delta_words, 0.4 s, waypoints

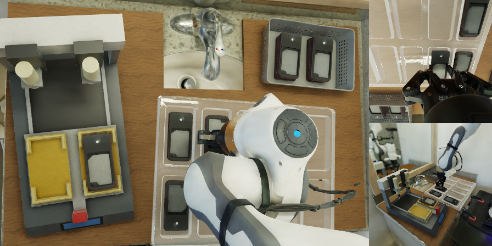R 273 824 22, 0 100 0, -100 0 3, 54. Camera 868, 23 97 7, 97 -23 0

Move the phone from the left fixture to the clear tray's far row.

R right 1 down 6 away 5 tipaway 0 close 40
